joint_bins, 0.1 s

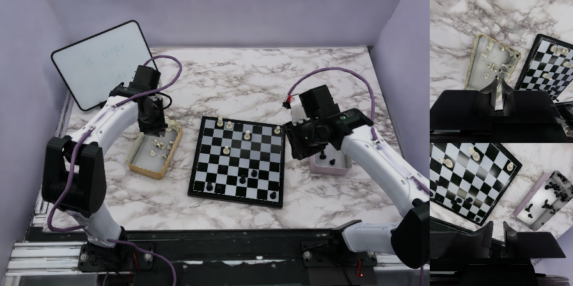R joints 22 74 61 -51 -2 -4, 252 -201 138, 38 18 -91, 44 -90 0, 28. L joints -16 97 72 -41 2 -21, 347 196 94, 36 -12 -92, 7 -98 16, 12. Camera -169 45 953, 48 -1 -88, -2 -100 1

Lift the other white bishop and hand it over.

128 128 128 128 128 128 77 129 131 131 126 128 114 23
